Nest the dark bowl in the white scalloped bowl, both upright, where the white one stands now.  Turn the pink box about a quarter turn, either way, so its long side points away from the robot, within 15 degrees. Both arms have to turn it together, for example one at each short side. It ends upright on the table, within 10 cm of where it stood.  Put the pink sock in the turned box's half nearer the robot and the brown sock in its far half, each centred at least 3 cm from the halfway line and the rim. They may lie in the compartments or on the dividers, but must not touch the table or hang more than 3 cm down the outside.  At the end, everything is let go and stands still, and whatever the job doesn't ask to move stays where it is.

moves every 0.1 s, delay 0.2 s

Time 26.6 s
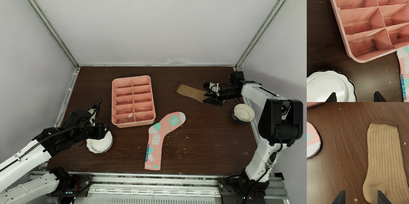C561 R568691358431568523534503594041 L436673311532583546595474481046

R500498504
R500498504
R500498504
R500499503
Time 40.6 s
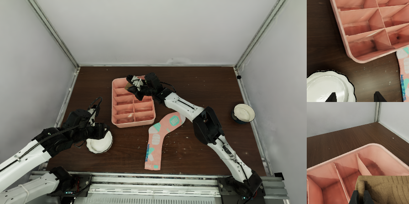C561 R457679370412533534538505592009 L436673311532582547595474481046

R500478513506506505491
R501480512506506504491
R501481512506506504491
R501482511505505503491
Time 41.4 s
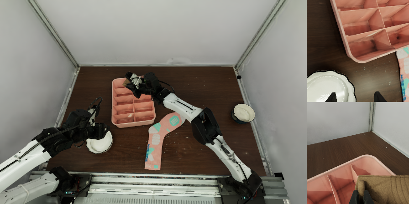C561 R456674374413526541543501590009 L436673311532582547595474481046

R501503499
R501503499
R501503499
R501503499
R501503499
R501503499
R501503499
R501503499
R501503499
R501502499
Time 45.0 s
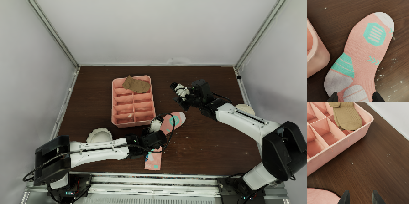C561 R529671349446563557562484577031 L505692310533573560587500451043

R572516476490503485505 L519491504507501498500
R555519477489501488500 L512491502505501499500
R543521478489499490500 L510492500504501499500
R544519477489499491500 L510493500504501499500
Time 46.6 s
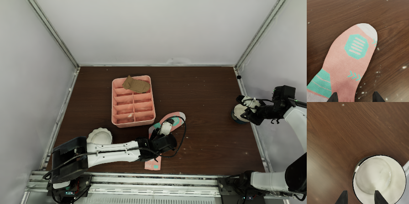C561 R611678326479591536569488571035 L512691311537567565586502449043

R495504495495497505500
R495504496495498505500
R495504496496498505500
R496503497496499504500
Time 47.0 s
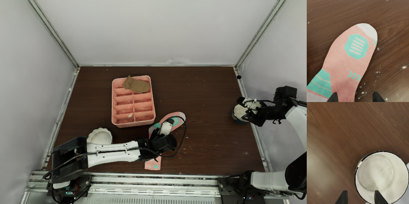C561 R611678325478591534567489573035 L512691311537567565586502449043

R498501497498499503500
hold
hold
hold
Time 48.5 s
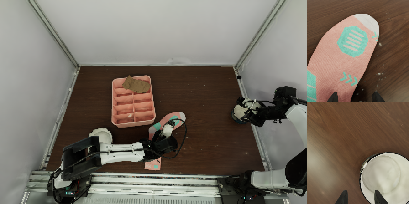C561 R610679324474591531567494574035 L515702311537566565586501449043

L492516499498501503475
L491516498498501504491
L490516498497500504491
L490517498497500504491
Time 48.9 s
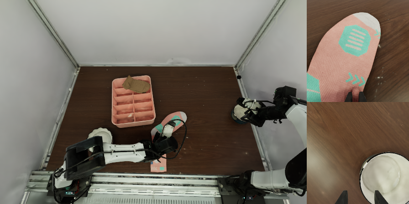C561 R610679324474591531567494574035 L516702312539564566586500449009

L490508498497500504491
L491499498497500504492
L491481498497500505492
L491464498497500505492
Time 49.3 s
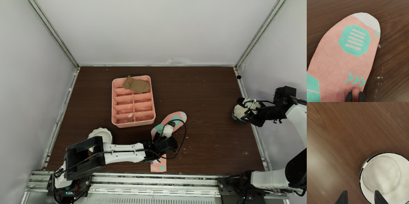C561 R610679324474591531567494574035 L516702312539564566586499449009

L491447498498501504492
L495431499
L502426501
L505429502501500496492
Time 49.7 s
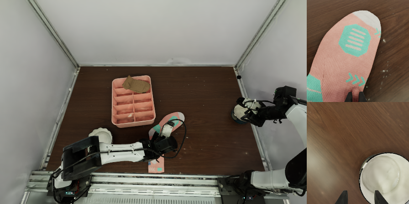C561 R610679324474591531567494574035 L512698311534569564586505449009

L504447502501500496492
L501463501
L500472500
L502471501501500497491
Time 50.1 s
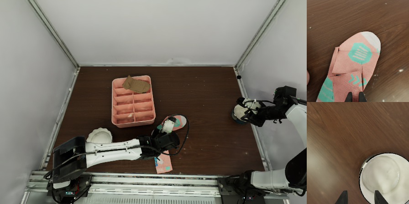C561 R610679324474591531567494574035 L513688311535569564586504449009

L504470502501500495492
L505469502501500495492
L505470502501500494492
L505474502501500495492
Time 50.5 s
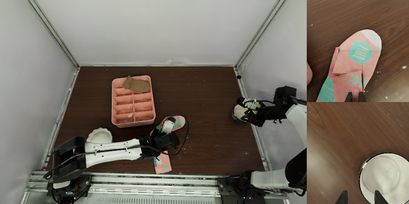C561 R610679324474591531567494574035 L512687311533570564586506449009

L503485501501500497492
L501498501
L499508500
L498509499
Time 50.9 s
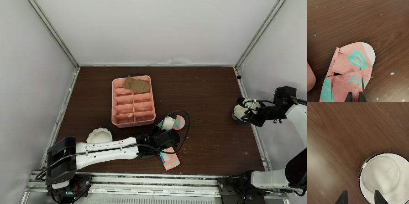C561 R610679324474591531567494574035 L514678312538566565586501449009

L499508500
L499508499
L499508499
L499508499
L499507500
L499507499
L499507500
L499507500
L499507500
L499505500
L499503500
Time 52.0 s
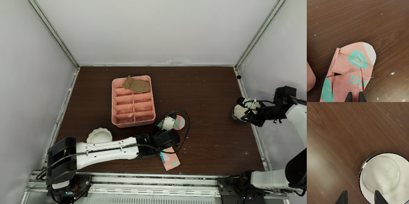C561 R610679324474591531567494574035 L514679312537567564586502449009

hold
hold
hold
hold
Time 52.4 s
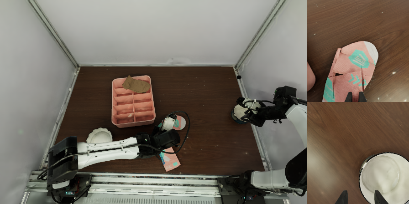C561 R610679324474591531567494574035 L514680312536567564586502449009

hold
hold
hold
hold
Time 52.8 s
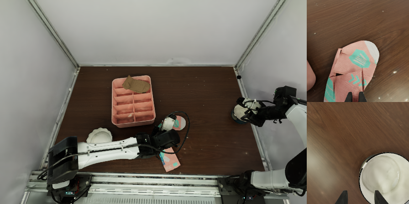C561 R610679324474591531567494574035 L514681312536568564586503449009

L501489500499503499492
L501479500499505500492
L501460500497510500492
L501439500496514500492
L504423510497522497492
L505412519499529493492
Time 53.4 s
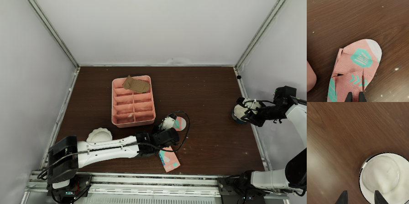C561 R610679324474591531567494574035 L513680312536572559582505443009

L502423533502537491492
L501438542504543491492
L503453544506548490492
L508458542508551488492
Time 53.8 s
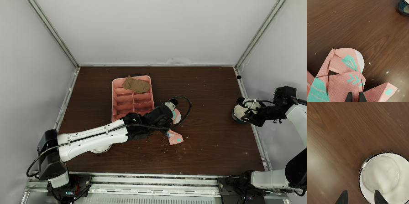C561 R610679324474591531567494574035 L513662325554570547566499425009

L505469530507549490492
L497481518505545493492
L478490497501536500492
L464490485499528503492
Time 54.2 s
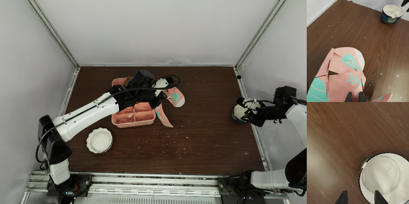C561 R610679324474591531567494574035 L511654344573563527535500406009

L452491476498519506492
L446489473498513507492
L442490470499510506492
L442490471499508504492
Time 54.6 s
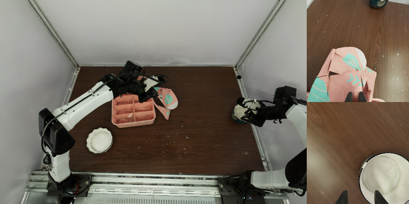C561 R610679324474591531567494574035 L497659345571570513518499402009

L446498474500507501492
L450507477500506499492
L454514479500505497492
L458513483502505495492
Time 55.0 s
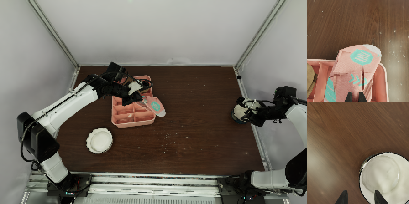C561 R610679324474591531567494574035 L477663341565575510516499401009

L461510487504505494492
L463507489505506493492
L472502491505506492492
L479499492505506492492
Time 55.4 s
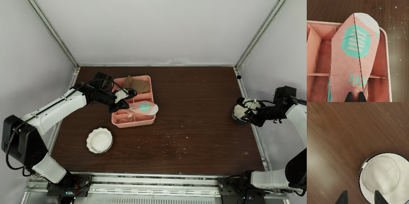C561 R610679324474591531567494574035 L460674337563577508517496401009

L493492493505506493492
L502486494505505493492
L507482496504504494492
L508481496504503494492
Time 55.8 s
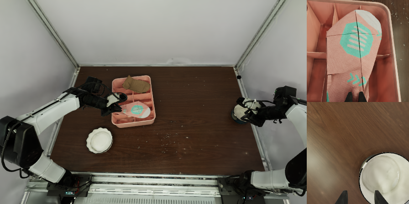C561 R610679324474591531567494574035 L453679336565576507515497401009

L508481495503503494492
L507482495502503494492
L506484496502503495492
L505490496500502496492
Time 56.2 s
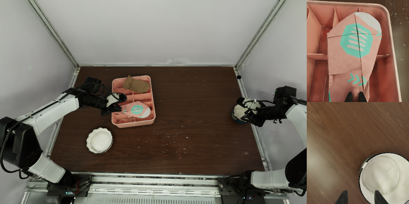C561 R610679324474591531567494574035 L453676336566574509514499401009

L504496497
L502499498
hold
hold
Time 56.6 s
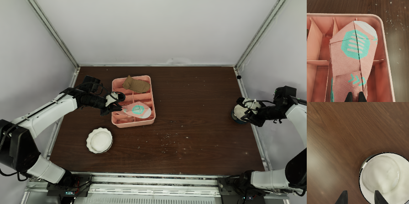C561 R610679324474591531567494574035 L455674336569572508512500401009

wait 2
R500509502 L499501500500500501515
R500518503 L499501500500500501515
R500531504 L494493499499500501515
R500541505 L490485499
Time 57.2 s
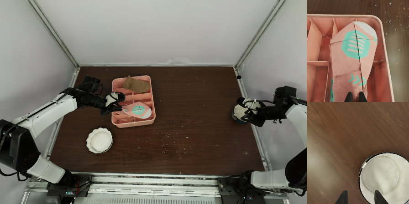C561 R610680324474591532567493574035 L455674336570571508512500401022

R500538507 L485475498
R501532509 L481466498502500500500
R502518509503501498495 L489470491505500501505
R501509507502501499495 L499478484506501503505
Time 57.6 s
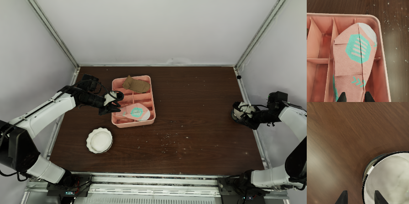C561 R610692324473592529567496574035 L452669336569572507512498401024

R500504505501501499490 L516493474509502505508
R499503503500501500490 L527509467511502508505
R498503502500501500490 L530520468511500509506
R498503501500501500490 L527517480514497508500
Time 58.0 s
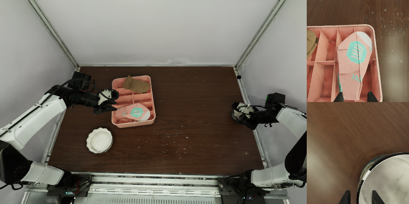C561 R611693325474592531567494574023 L454662328569571510508507401033

R498503500500500500490 L523512492516493504506
R498503499499500500492 L522510495517492502500
R499502499499500500494 L524509494517491500506
R499501499499500500495 L526507494517491498500
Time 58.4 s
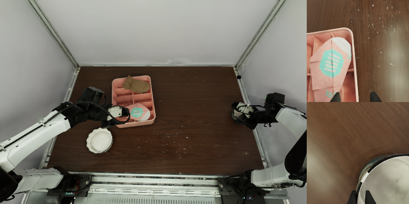C561 R611694326475591532567493574010 L463667316566573515503517401039

R500500500500500500495 L526506495517490495505
R500500499500500500495 L525504497517489493500
R500493499500500500495 L530503494517488488500
R500485499500500500495 L537501490518488484500
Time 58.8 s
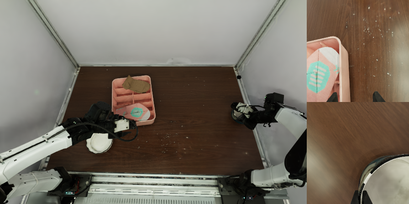C561 R610694326475592531567494574006 L470671307568570523504527404045

R500473499500500500505 L535499491516488483500
R500460500 L531493497515487483500
R501454501 L520487510512487485500
R501451504504500499500 L511488516509488489500
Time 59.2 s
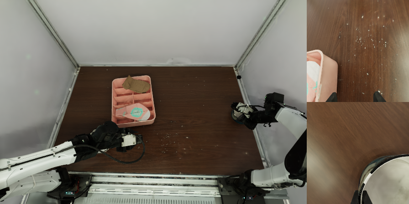C561 R610693324474592528568497574006 L479675297574560530508536407045

R501459506506499499500 L504493517506490493500
R501468506505499499500 L501498514504492496500
R501476505505499499500 L500502511503493498500
R501478506506499499500 L499504510503493499500
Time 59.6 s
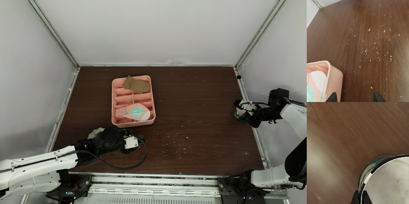C561 R610686324474593526568498574006 L483671298577552536515540410045

R502478508507499499500 L499504509502494499500
R502478509507499498500 L499500506502496499500
R502479509507499498500 L501497503502498498500
R502484508506499499500 L501497501
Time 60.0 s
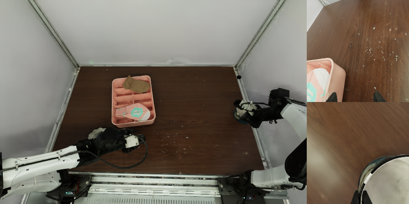C561 R610685323474593526568499574006 L482673301575552541520541411045

R500492504503500500500 L501498499
hold
R499502500
R499502500
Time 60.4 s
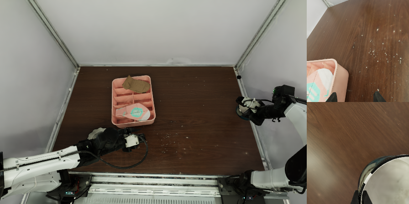C561 R611680325476592531568493573006 L482672301576550543522542412045

R499502500
R499502500
R499502500
R499502500
R500502500
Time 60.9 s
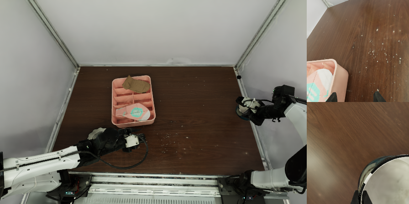C561 R610680325475592531568494573006 L482672301576550543522542412045

R500502500
R500502500
R500502500
R500502500
R500502500
R500502500
R500502500
R501502500
R500502500
R500502500
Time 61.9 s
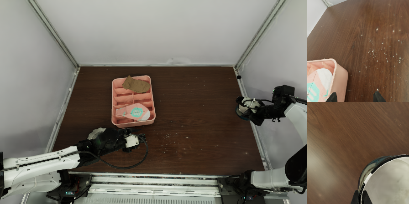C561 R610680325475592531568494573006 L482672301575550543522542412045

hold
R491502495500496500500
R483501491500493500500
R464501481500486500500
R447499473501480500500
R436495467502475500500
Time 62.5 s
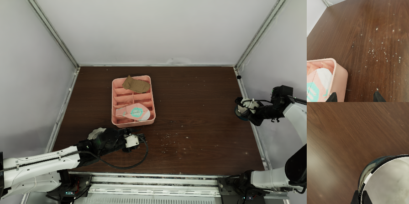C561 R607682324473592528565496576006 L482672301575550543522542412045

R433491466503474500500
R444493469502478500500
R455496471500482500500
R463498473499485500500
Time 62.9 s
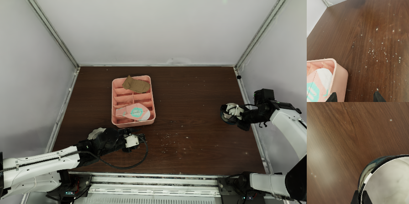C561 R586681317466591522542494590006 L482672301575550543522542412045

R465499475499486500500
R457499471499483499500
R450499469500481499500
R455498471500483499500
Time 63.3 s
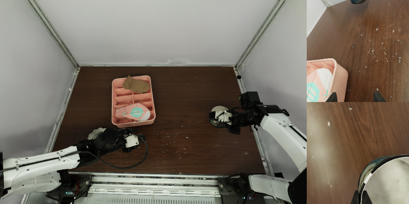C561 R573681311463591516525494596006 L482672301575550543522542412045

R464498476500486499500
R469499481500488499500
R465499481501486499500
R460499480501482499500
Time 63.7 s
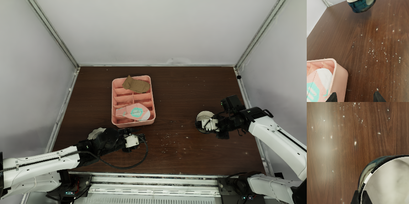C561 R559681304460591507506495600006 L482672301575550543522542412045

R458500482501481499500
R463500488502482499500
R465497493503483500500
R465497495504486501500
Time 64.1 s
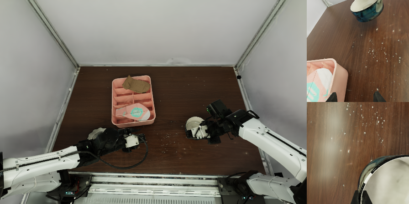C561 R546682296461592496484498599006 L482672301575550543522542412045

R464498495504488501500
R467503495504492501500
R472507497504496501500
R482513503504500501500
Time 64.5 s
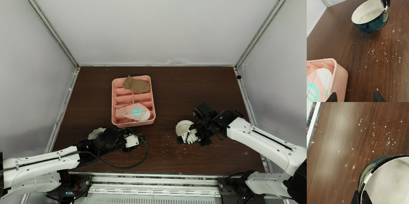C561 R536684292461592490470497595006 L482672301575550543522542412045

R489520506504502501500
R496524506503502500500
R500527503502502499500
R501518503
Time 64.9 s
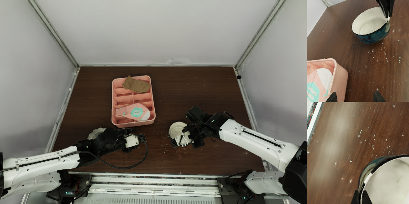C561 R531688292459591491469495595005 L482672301575550543522542412045

R500510503503501499500
R500504504503501499500
R501503502
R502503501
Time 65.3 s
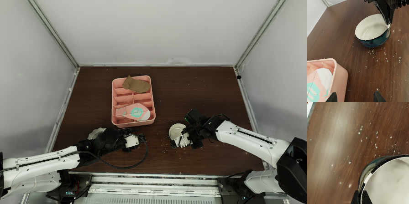C561 R530692293459591492469494595005 L482672301575550543522542412045

R503504501
R503504500
R502503499
R501502499
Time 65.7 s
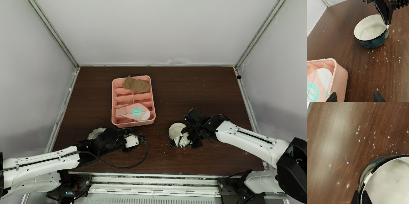C561 R531692293460591493469494595005 L482672301575550543522542412045

hold
hold
hold
R500499500500500501517
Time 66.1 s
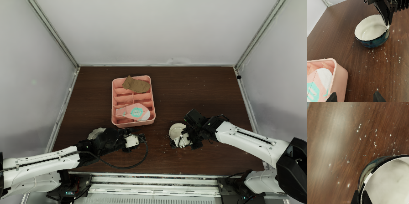C561 R531693293461592494470494595006 L482672301575550543522542412045

R500499500500500500517
R501500499499500500513
R502500498
R502500498
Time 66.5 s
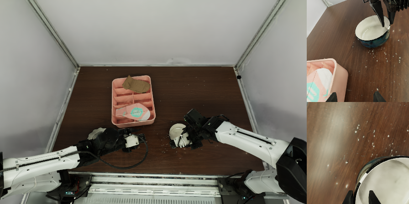C561 R530693294460592495470492595022 L482672301575550543522542412045

R502500498
R503490498499500500506
R503480498499500500506
R503465500499501500513
R501450504501501501509
R501449518503507502508
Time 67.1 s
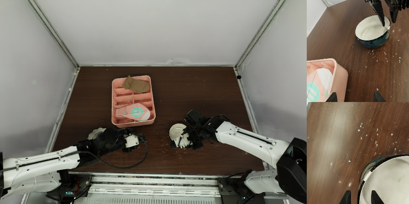C561 R532691292462592492470495595031 L482672301575550543522542412045

R505458528504513501500
R511470544504522499500
R513476556506528498500
R511481556506528499500
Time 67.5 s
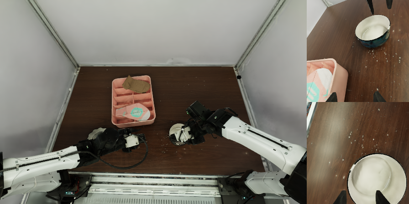C561 R531678299459591500478490597039 L482672301575550543522542412045

R509488550505525499500
R508493549505525499505 L509502499497500502500
R506492555507526500506 L518503499495500503500
R505490558509526502505 L535505497490501506500
